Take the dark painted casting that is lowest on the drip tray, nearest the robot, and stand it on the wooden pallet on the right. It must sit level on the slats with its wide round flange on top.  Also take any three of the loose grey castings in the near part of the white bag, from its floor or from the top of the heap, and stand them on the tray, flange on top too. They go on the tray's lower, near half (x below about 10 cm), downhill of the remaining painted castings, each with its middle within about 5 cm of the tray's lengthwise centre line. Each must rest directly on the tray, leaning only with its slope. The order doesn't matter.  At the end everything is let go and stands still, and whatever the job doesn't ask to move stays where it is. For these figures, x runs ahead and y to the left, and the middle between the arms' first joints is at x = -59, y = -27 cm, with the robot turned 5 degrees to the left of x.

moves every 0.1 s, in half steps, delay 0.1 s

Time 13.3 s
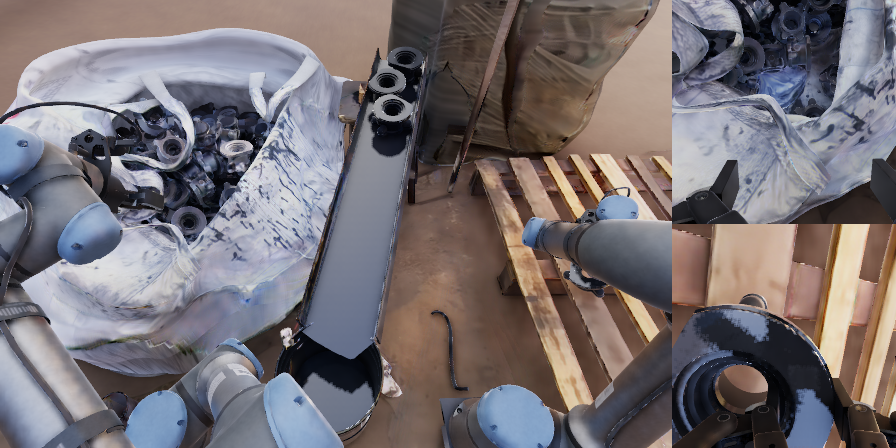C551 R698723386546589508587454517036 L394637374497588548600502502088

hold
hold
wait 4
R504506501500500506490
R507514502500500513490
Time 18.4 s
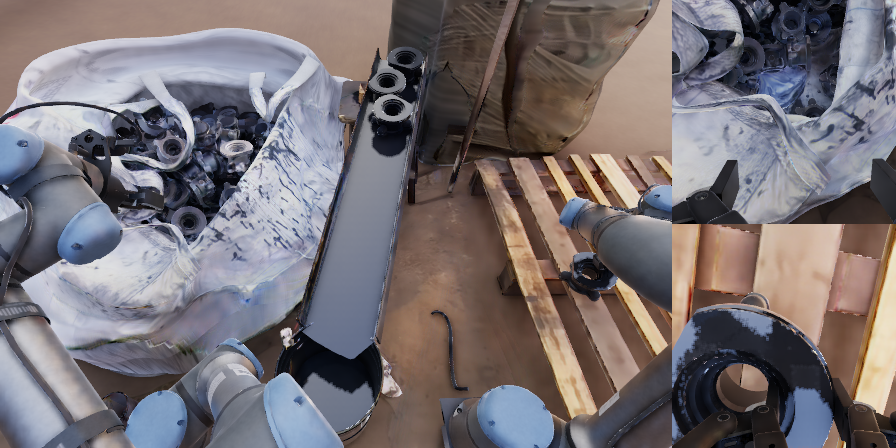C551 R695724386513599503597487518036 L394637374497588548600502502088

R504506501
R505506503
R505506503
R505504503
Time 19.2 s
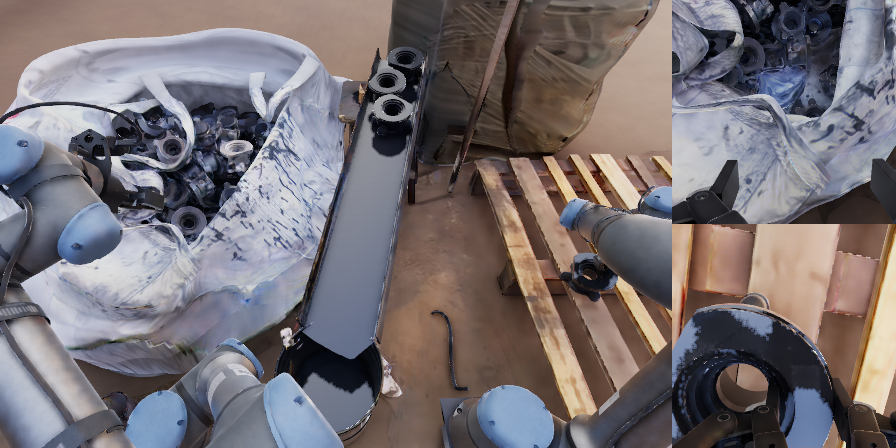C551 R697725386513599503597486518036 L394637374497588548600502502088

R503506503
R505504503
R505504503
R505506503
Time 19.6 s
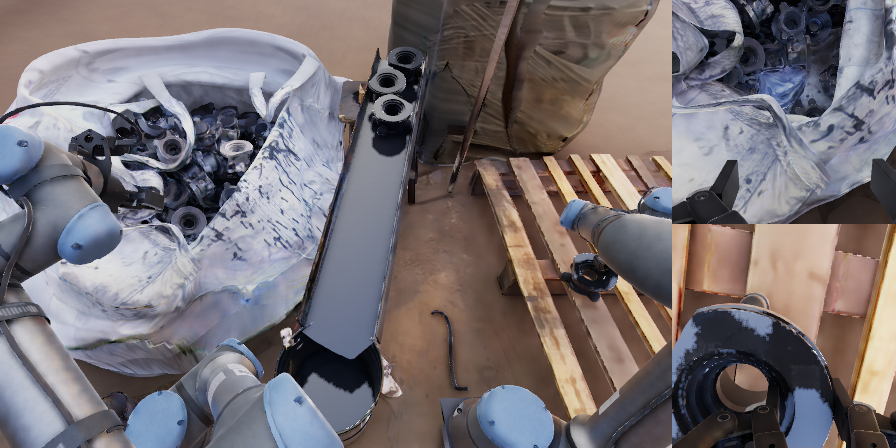C551 R697726386513599503597486518036 L394637374497588548600502502088

R503506501
R504506501498500501490
R504506501
R505506503
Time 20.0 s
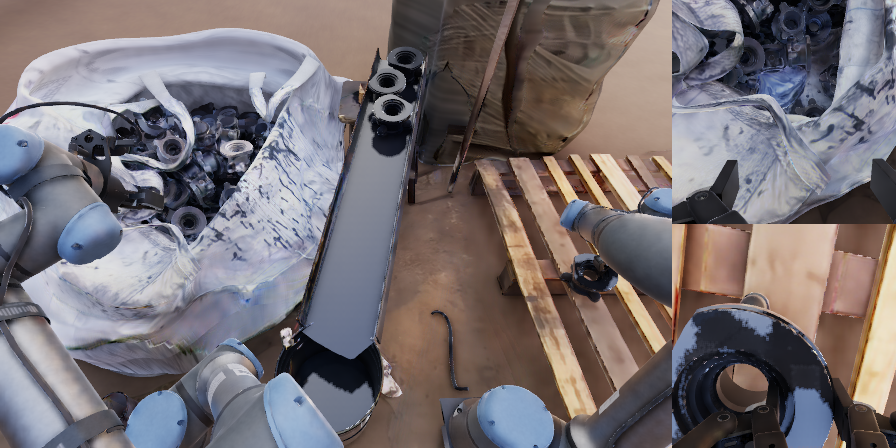C551 R698727386513599503597487518036 L394637374497588548600502502088

R504506501
R505504503
R504506501
R505506503
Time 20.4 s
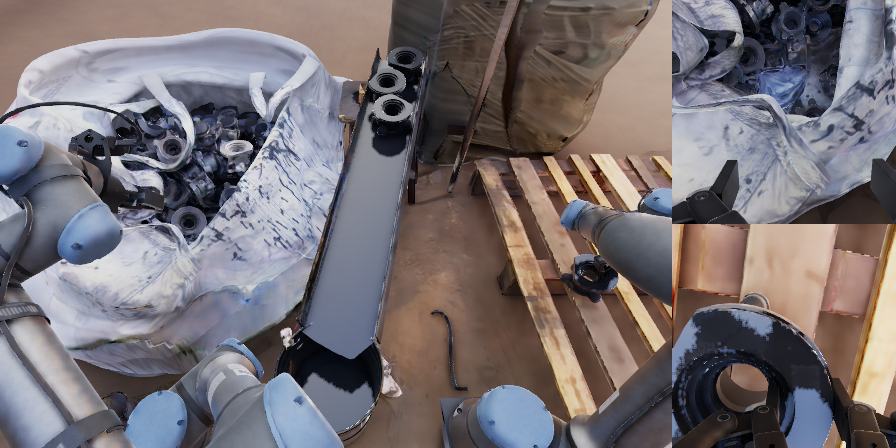C551 R698727386513599502597487518036 L394637374497588548600502502088

R504506501
R505504503
R505504503
R505506503
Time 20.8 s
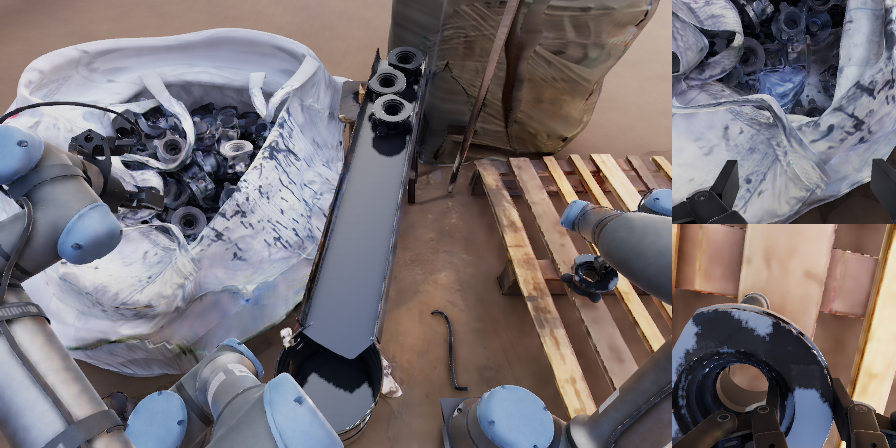C551 R699728386513599502597487518036 L394637374497588548600502502088

R504506501
R504506501
R504506501
R505506503
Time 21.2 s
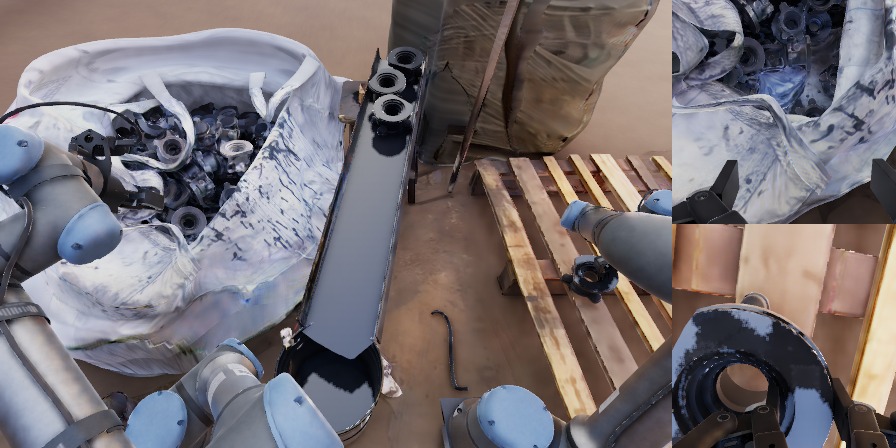C551 R700729386513599502597487519036 L394637374497588548600502502088

R505504503
R505504503
R505506503
R505506503
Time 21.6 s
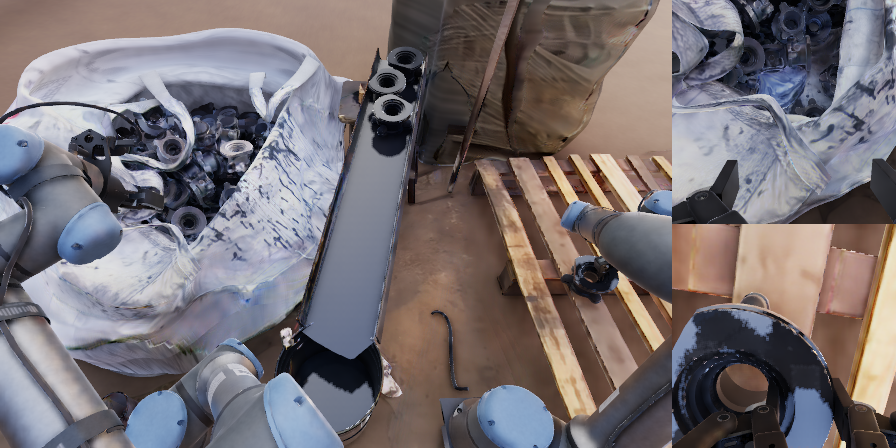C551 R700730386513599502597487519036 L394637374497588548600502502088

R505506503
R504504501
R505506503
R505504503497500499490
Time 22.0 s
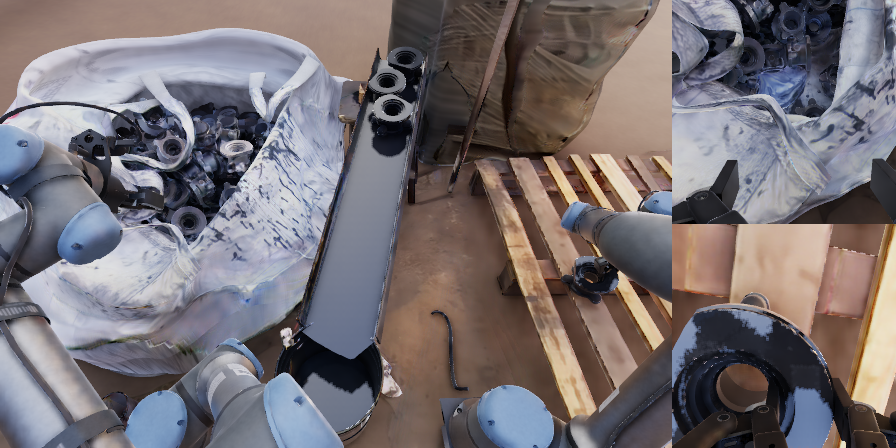C551 R701731386513599502597487519036 L394637374497588548600502502088

R505506503
R504506501
R503506501
R503504503
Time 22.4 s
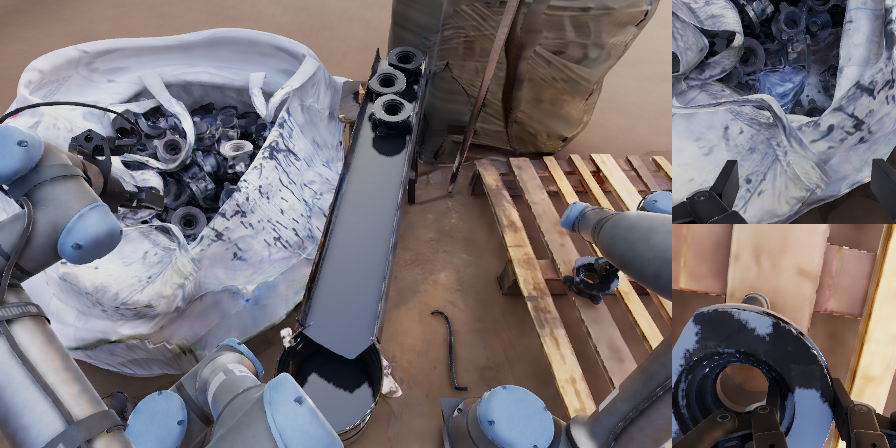C551 R702732387514599501597486519036 L394637374497588548600502502088

R503504503
R505506503
R505506503
R505506503
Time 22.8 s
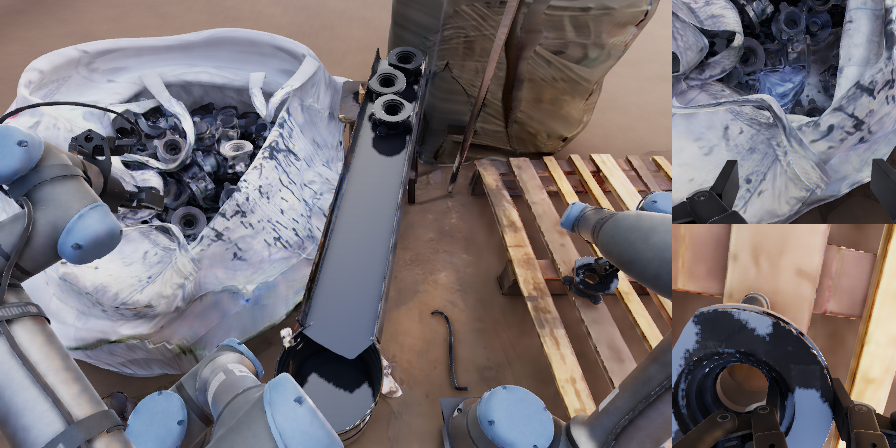C551 R702732387514599501597486519036 L394637374497588548600502502088

R504506501
R504506501499500504490
R504506501
R503506503500500506490
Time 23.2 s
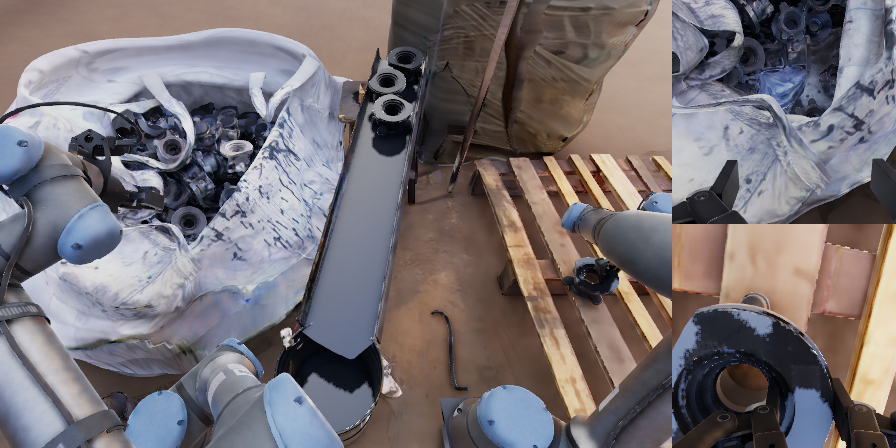C551 R703733387512599501598488519036 L394637374497588548600502502088

R503506501
R503506501499500504490
R502506499497500505490
R503506501498500507490
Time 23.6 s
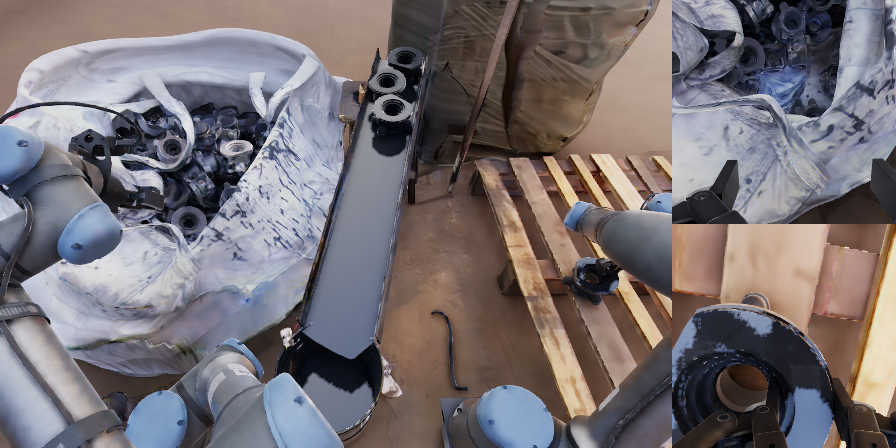C551 R703734387510599500598490519036 L394637374497588548600502502088

R503506501
R503506501
R502506499499500504490
R503506501
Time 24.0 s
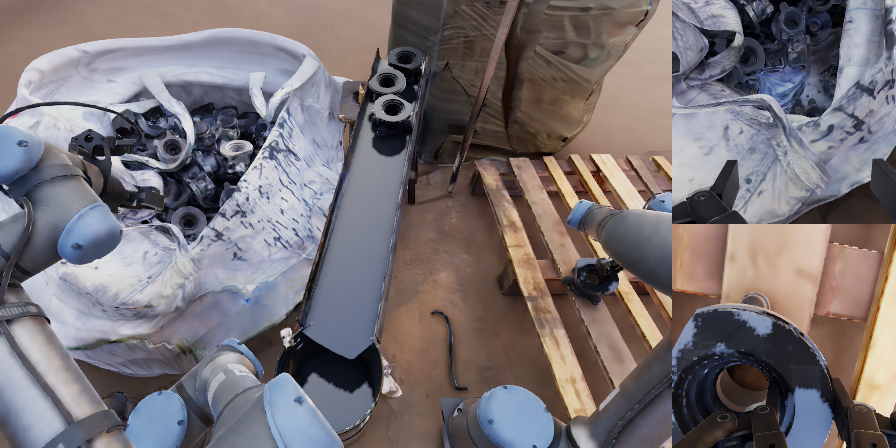C551 R703734387508600500598493519036 L394637374497588548600502502088

R503506501500500506490
R503508501
R504506501499500504490
R503506501497500505490
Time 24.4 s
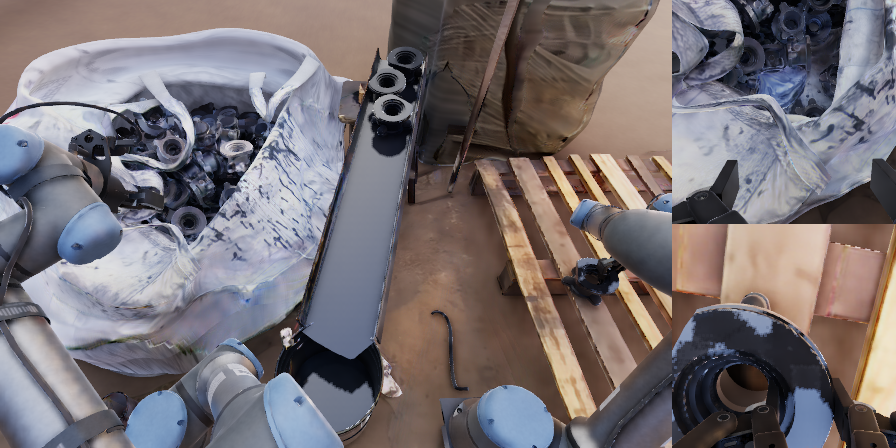C551 R704736387505600500598495519036 L394637374497588548600502502088

R503506501498500507490
R503508501500500506490
R502508499
R503506501499500504490
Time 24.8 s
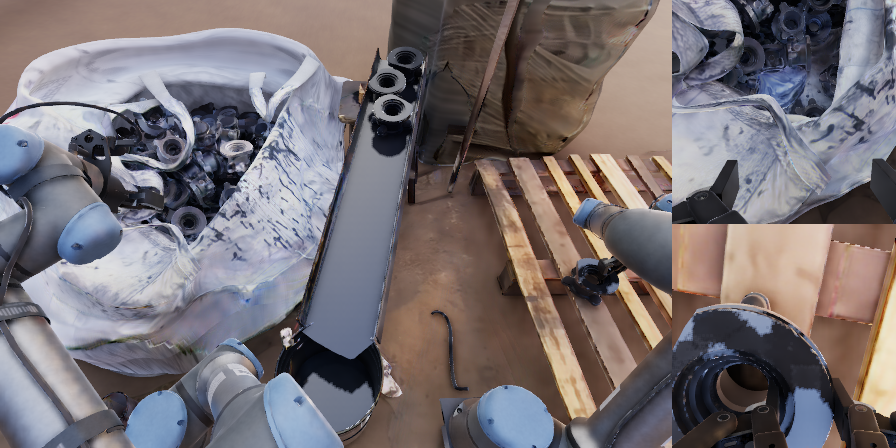C551 R705736387502600499598499519036 L394637374497588548600502502088

R503506501
R503506501498500507490
R502506499
R502508499498500507490
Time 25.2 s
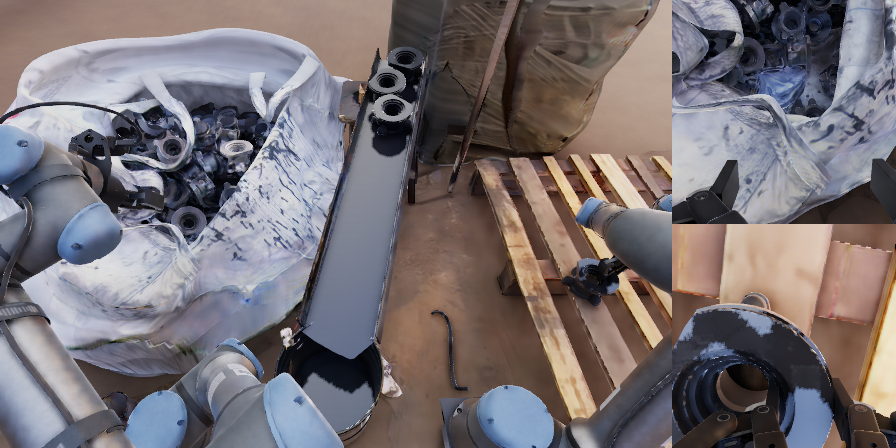C551 R705737387499600498598502519036 L394637374497588548600502502088

R503508501
R503508501
R500506500
R498506501
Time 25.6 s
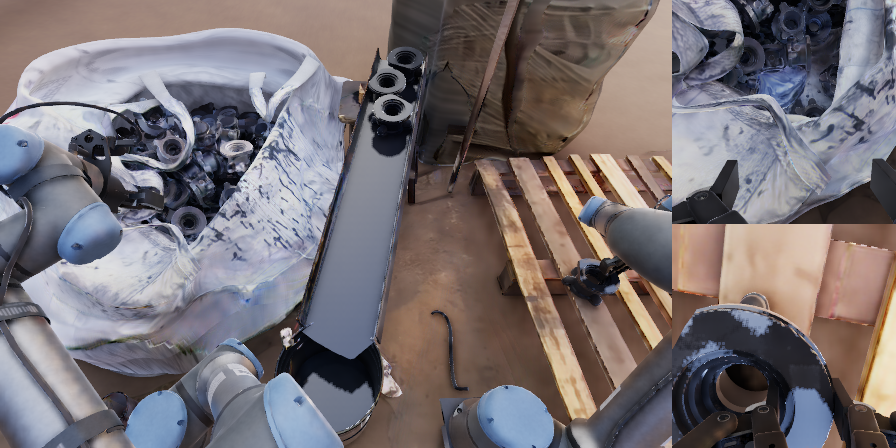C551 R705737388497600498598503519036 L394637374497588548600502502088

R497506499
R497506499
R498506501
R500500500
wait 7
R500500500500500500518
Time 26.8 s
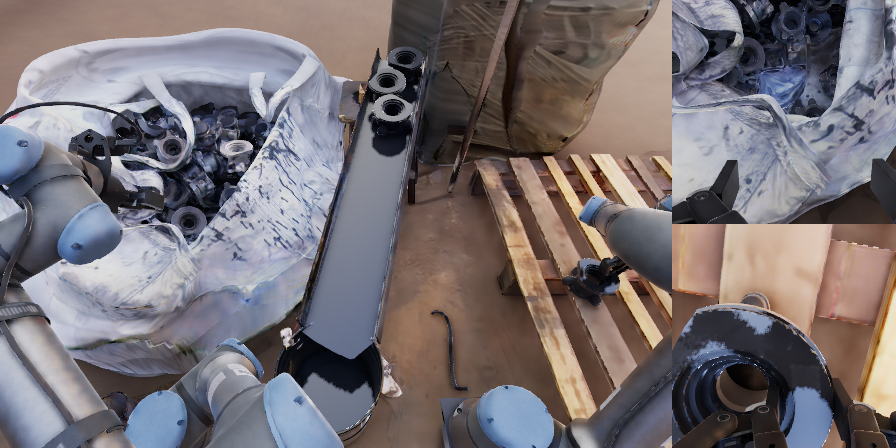C551 R705737388497600498598503519036 L394637374497588548600502502088

R500500500500500500518
R500500500500500500518
R499502498500500500512
hold
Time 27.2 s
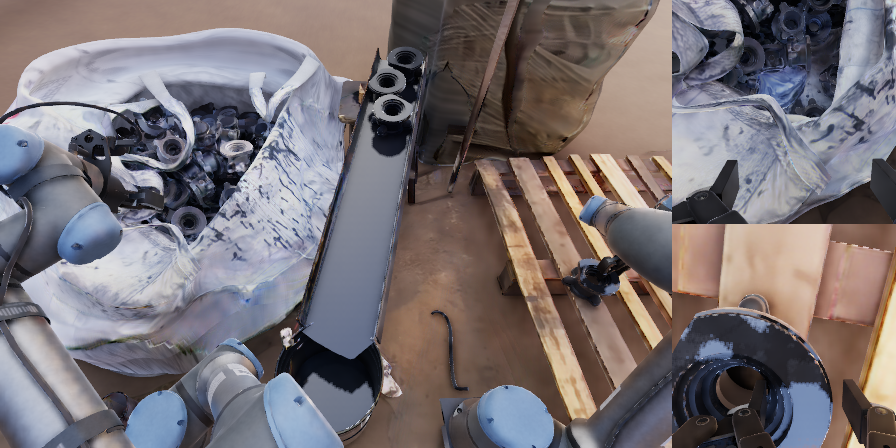C551 R706737388497600498598503519054 L394637374497588548600502502088

hold
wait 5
R500482500
R501466502
R503442503
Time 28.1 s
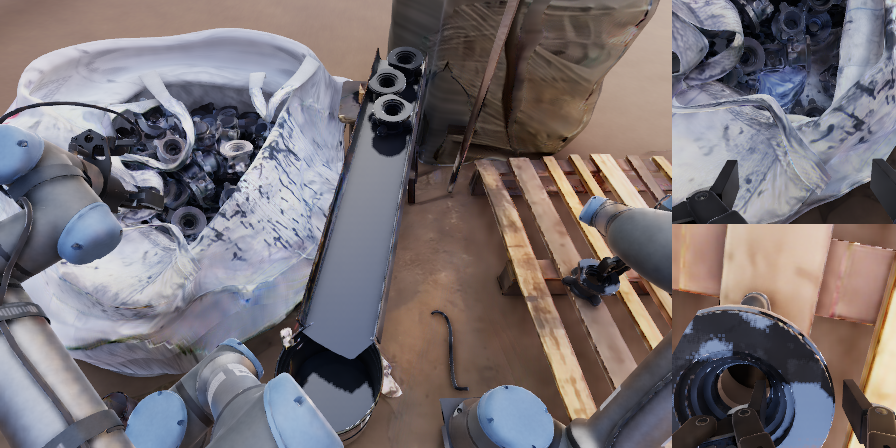C551 R705736387497600498598503519054 L394637374497588548600502502088

R503434503
R503434503
R503442501
R503464503
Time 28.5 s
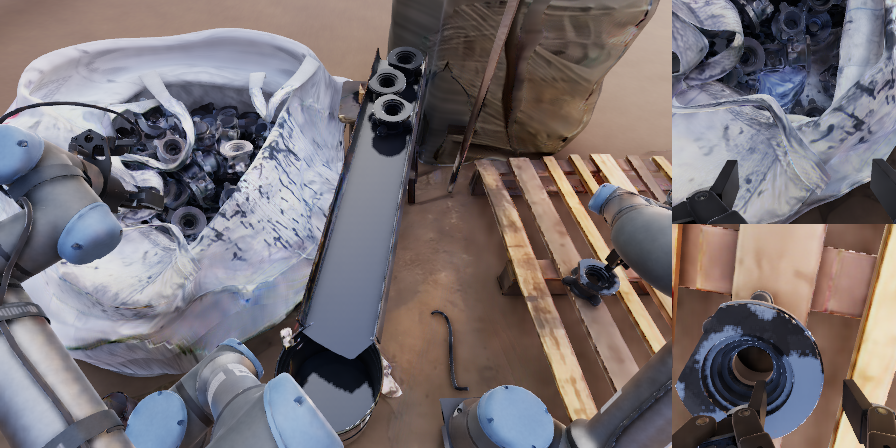C551 R706725388497600498598503519054 L394637374497588548600502502088

R501482502
hold
hold
hold
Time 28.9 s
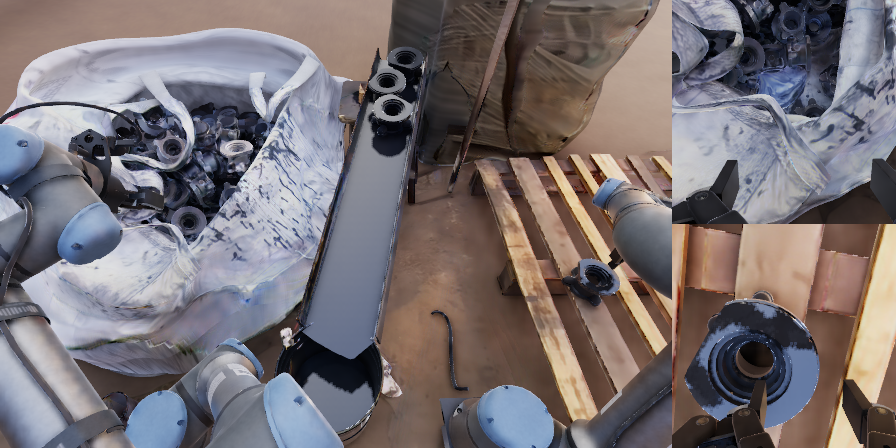C551 R706722388497600498598503519054 L394637374497588548600502502088

hold
L497502505498502501500
L488512521494508502500
L474524544489514505500
L463542570483522507500
L460562594478530511500
L463586616474536512500
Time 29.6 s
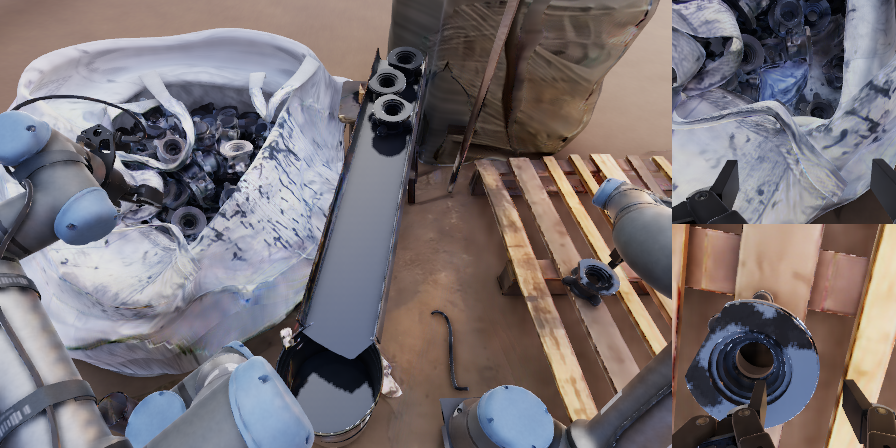C551 R706722388497600498598503519054 L388644385499592539599505489088

L472610632471542515500
L484634645470544518500
L503656650471548520500
L521672648471548520500
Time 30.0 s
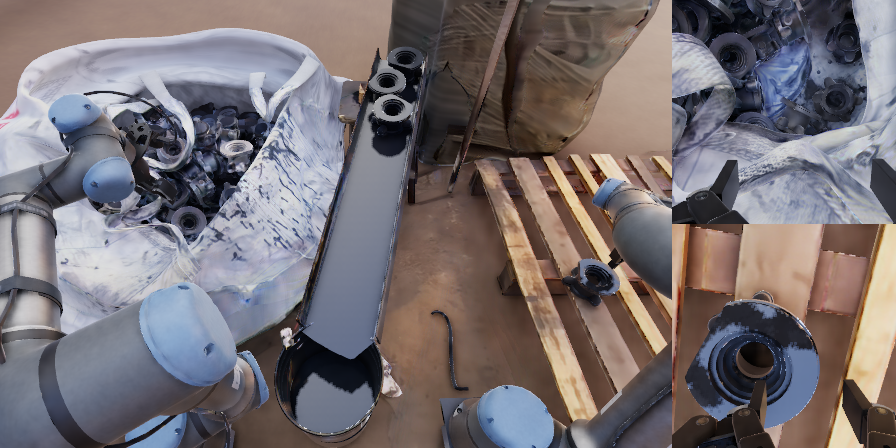C551 R706722388497600498598503519054 L385664407498597524593511465088

L540680636472546519500
L552682620474544518500
L558672597478540517500
L555650575481534514500
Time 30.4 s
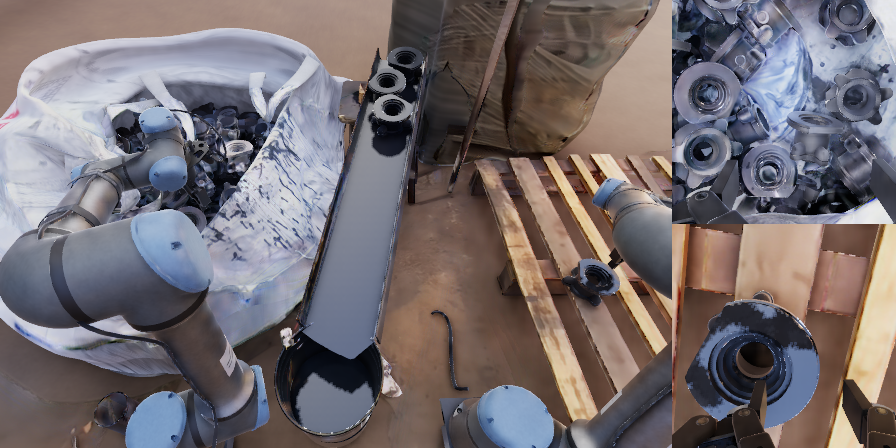C551 R706722388497600498598503519054 L393700433490599507575512435088

L548618552485526511500
L532574530492516507500
L515534514497508503500
L503508503
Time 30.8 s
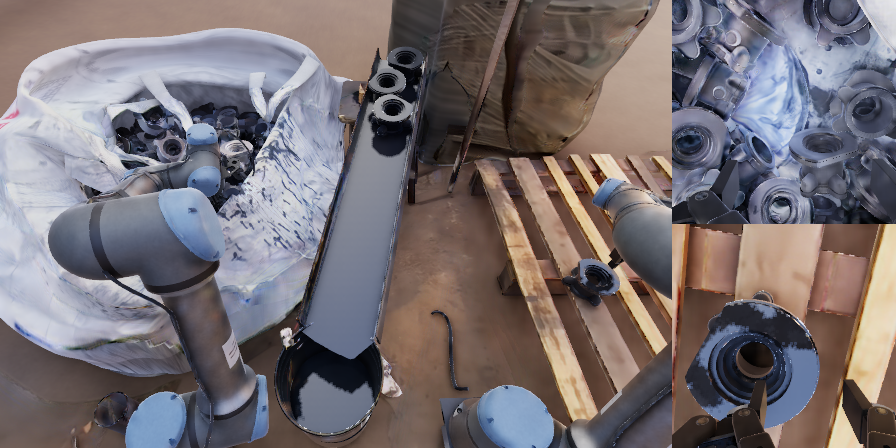C551 R706722388497600498598503519054 L400716440486599503566512426088

hold
hold
hold
hold
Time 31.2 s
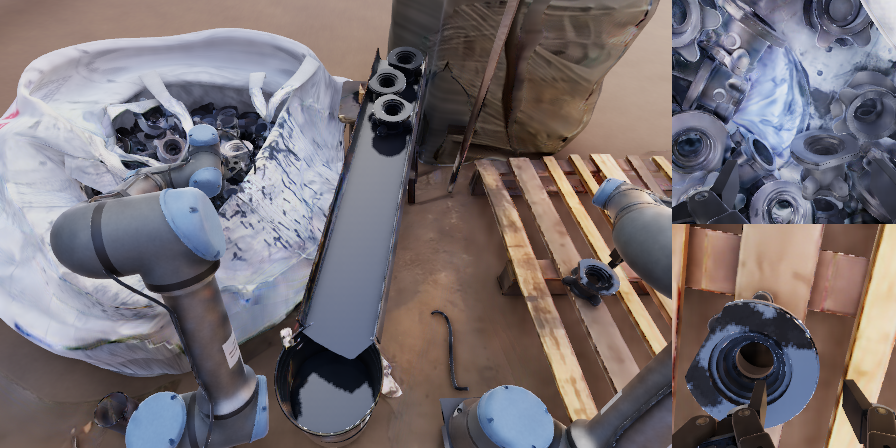C551 R706722388497600498598503519054 L400716440486599502566511426088

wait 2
L482530489492500494500
L439598460474500477500
L393674418459498454500
L376708386453494435500
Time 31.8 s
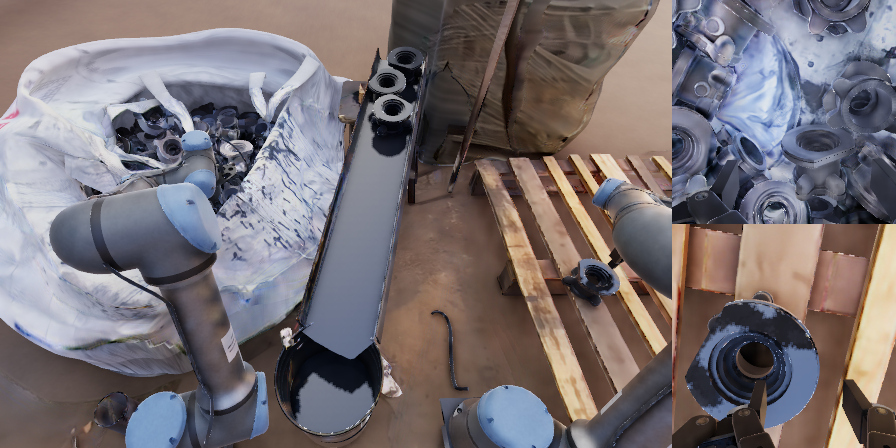C551 R706722388497600498598503519054 L393727435494600493566498425088

L396686382462490432500
L437626411478490448500
L470556459492494475500
L495514489498498494500
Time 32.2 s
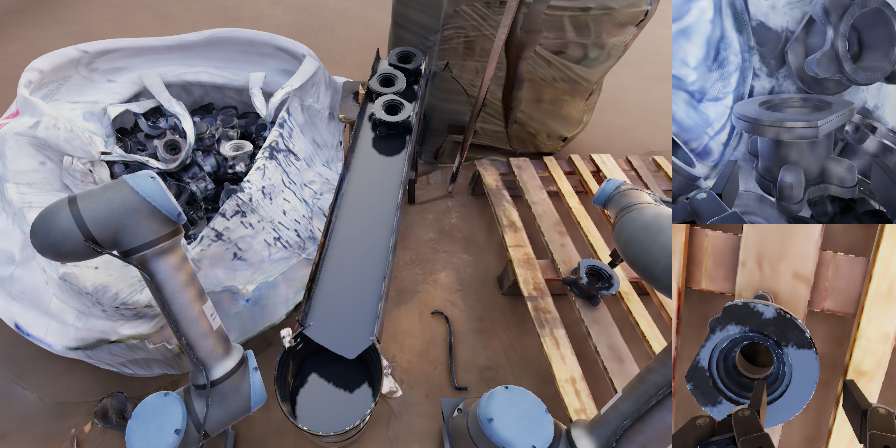C551 R706722388497600498598503519054 L376757416532591473562459433088

hold
hold
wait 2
L502508499
L506514498503500501500
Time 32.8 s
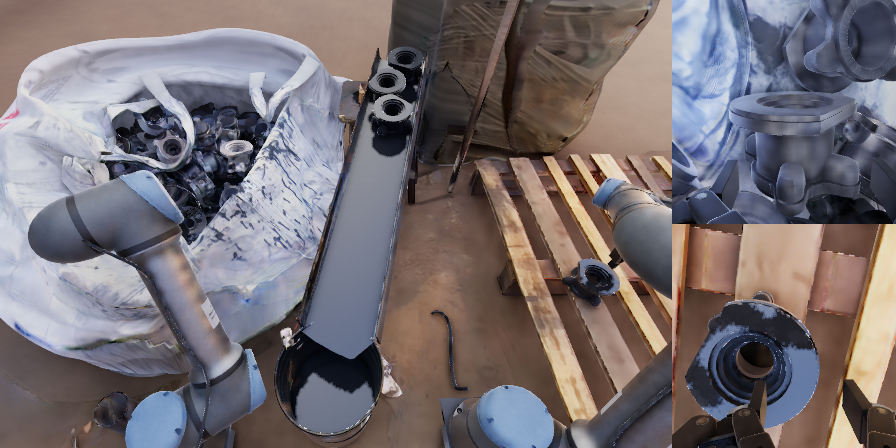C551 R706722388497600498598503519054 L376757416532591473562458433088

L507520496505500503500
L511522495505500503500
L509518495504500505500
L510518497
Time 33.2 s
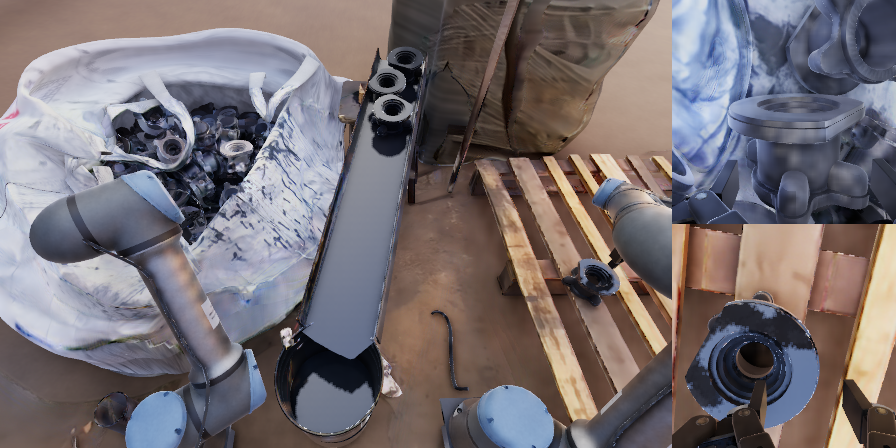C551 R706722388497600498598503519054 L377761416530592475562461432088

L508518493503500503500
L509518495505500503500
L510520493
L510518497505500503500
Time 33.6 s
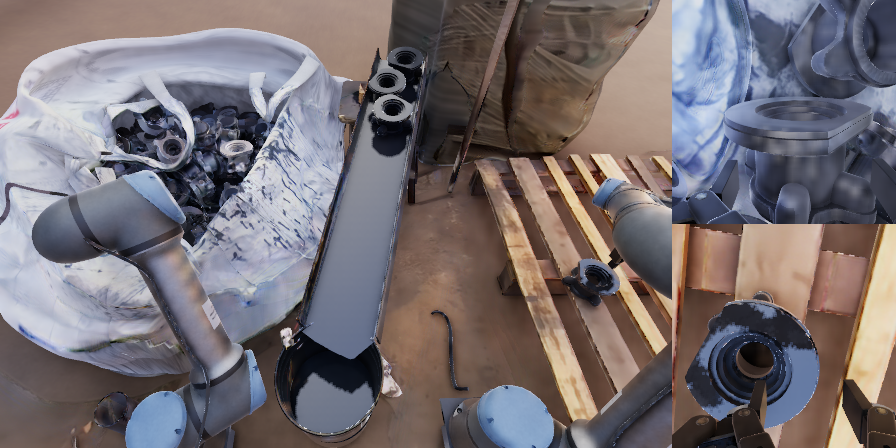C551 R706722388497600498598503519054 L379765415528593477563464431088

L509518495505500503500
L507514496
L505514496
L505516496
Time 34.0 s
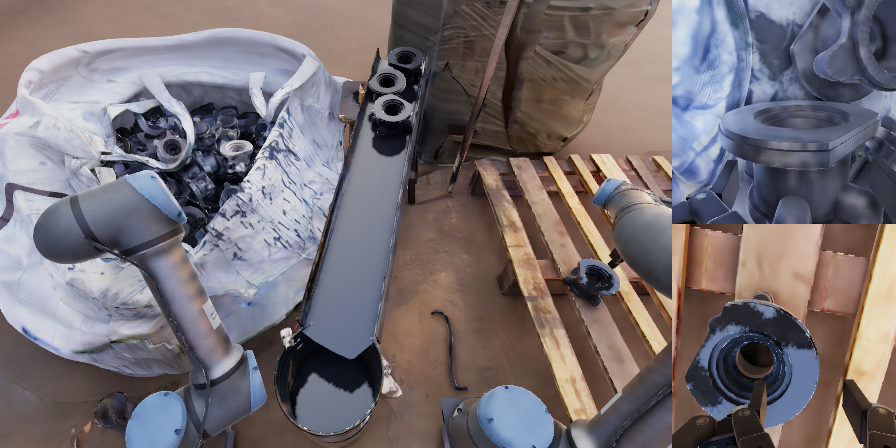C551 R706722388497600498598503519054 L380767414527594479564467431088

L509522495
L508520493
L508518493
L506516494
